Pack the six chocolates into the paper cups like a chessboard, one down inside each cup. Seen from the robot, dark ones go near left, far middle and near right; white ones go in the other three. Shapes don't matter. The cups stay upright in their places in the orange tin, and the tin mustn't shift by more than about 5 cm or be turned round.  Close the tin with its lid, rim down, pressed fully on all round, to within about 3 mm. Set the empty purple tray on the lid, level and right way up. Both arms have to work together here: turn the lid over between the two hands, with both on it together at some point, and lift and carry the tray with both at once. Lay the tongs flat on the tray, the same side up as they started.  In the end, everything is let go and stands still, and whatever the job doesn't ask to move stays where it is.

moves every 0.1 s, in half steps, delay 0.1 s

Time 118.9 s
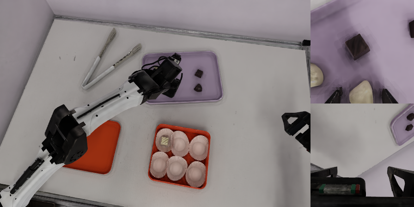C569 R598650289497575566422457546091 L513690345529581551587500451048

L499504496
L497504494
L499502496
L497502496
L499504496498500502493
L497502496498500502493
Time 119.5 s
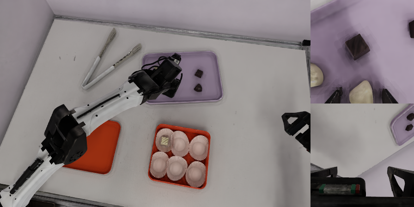C569 R598650289497575566422457546091 L512690345529581552587501451046

L497502496498500502486
L498502498498500502486
L500502498498500502486
L500502498498500502486
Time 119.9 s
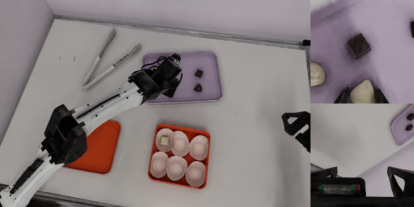C569 R598650289497575566422457546091 L512690345528581552587501451030

L502502500500500500486
L504502503502500500486
L505502505502500498493
L505502505502500498493
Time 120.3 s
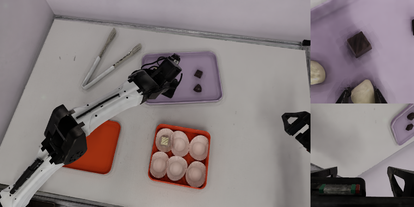C569 R598650289497575566422457546091 L511690344527582550587501451028

L505502505502500498493
L506502503
L504480499
L499460496
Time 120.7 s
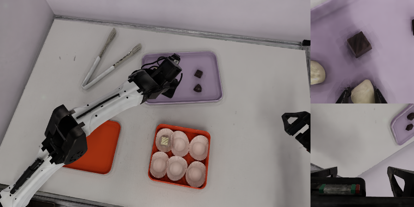C569 R598650289497575566422457546091 L511690344527582550587501451028

L481420466
L465380438
L450346410500504498490
L460310398505508493490
